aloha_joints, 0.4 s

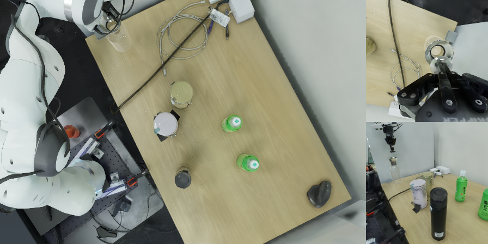R joints 30 9 11 -109 0 121 31, 454 404 329, 0 5 -100, -16 99 5, 5. Camera 399 -127 1361, 4 6 -100, 81 -58 0
[0.529, 0.159, 0.196, -1.900, -0.001, 2.114, 0.533, 0.06]

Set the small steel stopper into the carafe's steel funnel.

[0.549, 0.192, 0.195, -1.842, -0.048, 2.054, 0.604, 0.00]
